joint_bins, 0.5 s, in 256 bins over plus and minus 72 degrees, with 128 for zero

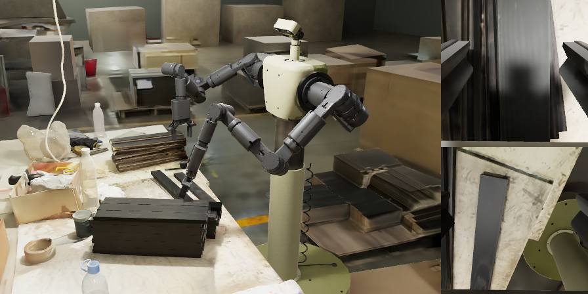R joints -37 62 63 -98 54 131 110, 412 -343 187, 0 0 -100, -95 -30 0, 77. L joints -132 -95 143 -91 -15 105 -29, 551 180 154, 37 -4 -93, -45 -88 -14, 61. Camera 951 1673 903, -33 -88 -34, -94 35 0

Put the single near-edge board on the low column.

128 128 128 128 128 128 128 254 129 123 139 113 118 131 146 255
